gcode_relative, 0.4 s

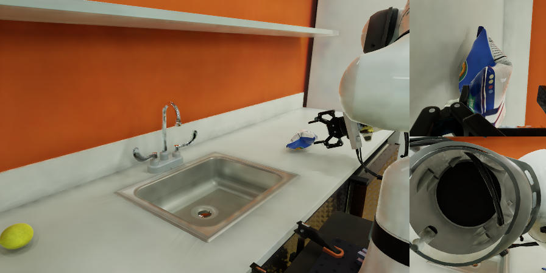R 422 -660 195, 92 15 -36, 37 1 93, 80. Camera -19 498 526, 63 -72 -29, -75 -66 0

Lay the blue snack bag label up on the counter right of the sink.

G91 G1 X-6.7 Y-0.9 Z9.2 A-0.2 B0.0 C-0.1 S87.5
